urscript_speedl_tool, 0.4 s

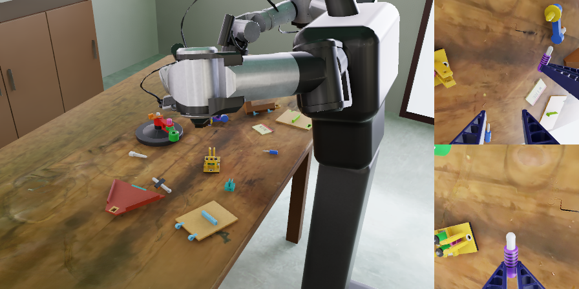R 5 688 1332, -32 89 -33, 26 42 87, 10. L -24 638 1214, 14 78 62, 8 -63 77, 32. Camera 788, 0 51 86, 100 0 0

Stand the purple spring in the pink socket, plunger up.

speedl(in_tool([-0.004, -0.031, -0.014, 0.19, 0.13, -0.64]), a=5) # right
rq_move(255) # right
speedl(in_tool([-0.002, 0.064, -0.001, -0.19, 0.00, 0.65]), a=5) # left
rq_move(189) # left
